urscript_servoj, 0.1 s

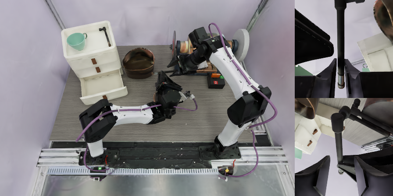R joints 20 98 104 -71 -23 96, 333 -79 260, 21 49 -84, -91 -22 -36, 42. L joints -68 104 63 33 -62 109, 317 -35 253, 99 -10 -7, -1 44 -90, 11. Camera -175 30 909, 49 2 -87, -4 -100 -4
servoj([0.3440, 1.7187, 1.8069, -1.2433, -0.4064, 1.6774]) # right
rq_move(134) # right
servoj([-1.1782, 1.8171, 1.1078, 0.5688, -1.0773, 1.9100]) # left
rq_move(223) # left

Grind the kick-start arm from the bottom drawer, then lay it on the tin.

servoj([0.3552, 1.7348, 1.7837, -1.1780, -0.4153, 1.6848]) # right
rq_move(133) # right
rq_move(255) # left
